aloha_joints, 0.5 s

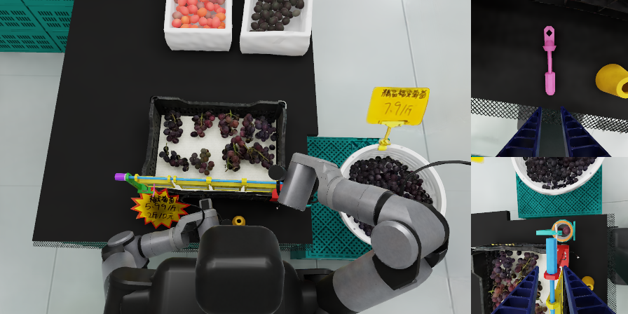R joints 17 -157 -37 -131 -112 55 73, 317 -233 356, 20 -31 -93, -98 2 -22, 33. L joints -27 25 -59 -121 22 106 4, 198 59 69, 13 2 -99, 19 -98 0, 26. Camera 79 -8 1394, 29 -1 -96, 1 -100 2
[-0.479, 0.431, -1.027, -2.112, 0.390, 1.847, 0.070, 0.25, 0.294, -2.737, -0.641, -2.289, -1.960, 0.964, 1.276, 0.32]

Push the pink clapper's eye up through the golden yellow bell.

[-0.467, 0.438, -1.048, -2.028, 0.367, 1.751, 0.093, 0.24, 0.294, -2.737, -0.642, -2.289, -1.960, 0.964, 1.276, 0.33]
